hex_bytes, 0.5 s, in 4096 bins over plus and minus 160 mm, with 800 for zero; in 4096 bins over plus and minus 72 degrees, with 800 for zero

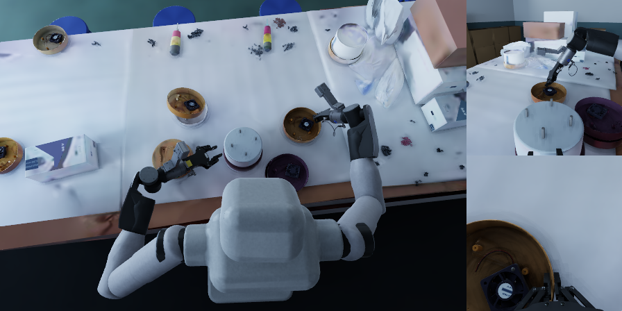R 360 1110 571, -27 86 43, 85 0 52, 4. L -81 955 342, 82 31 48, 51 0 -86, 31. Camera 1136, -2 95 32, 100 2 0

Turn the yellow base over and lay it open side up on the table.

8027FA7D68007FA801A077F67FD95A80683D7FE916
